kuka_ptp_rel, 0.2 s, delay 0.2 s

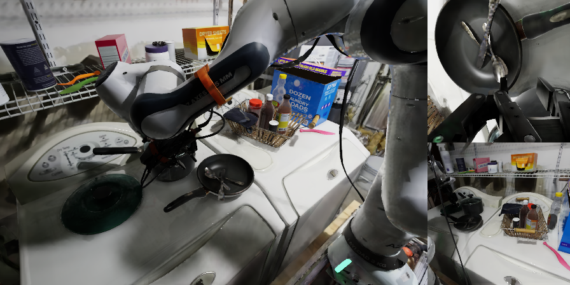R joints 17 18 26 -104 -27 97 68, 454 282 124, -6 -48 -87, 23 85 -48, 40. Camera 13 526 557, 64 -50 -58, -60 -80 3

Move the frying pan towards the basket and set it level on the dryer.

PTP_REL {A1 0.08, A2 0.00, A3 -0.06, A4 0.02, A5 0.08, A6 -0.01, A7 -0.39}
GRIP(40.4)
